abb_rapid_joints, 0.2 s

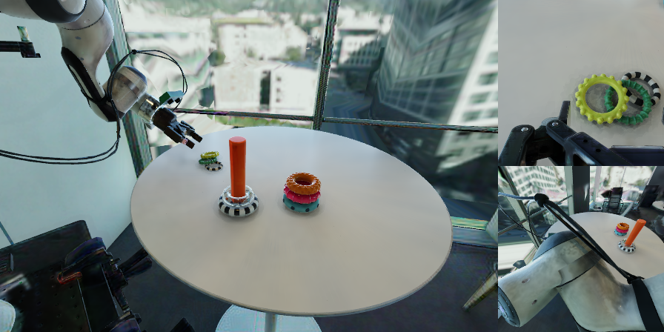R joints 37 49 12 -89 -68 104 -54, 589 329 57, 52 -66 -54, -70 -69 18, 88. Camera 212 -419 417, 55 68 -48, 78 -63 1
MoveAbsJ [37.0,49.2,12.0,-88.5,-68.4,104.2,-54.1], vmax, fine, tool0;
g_MoveTo 87.6;

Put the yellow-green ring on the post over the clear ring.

MoveAbsJ [37.2,49.0,11.5,-88.6,-68.3,104.3,-54.1], vmax, fine, tool0;
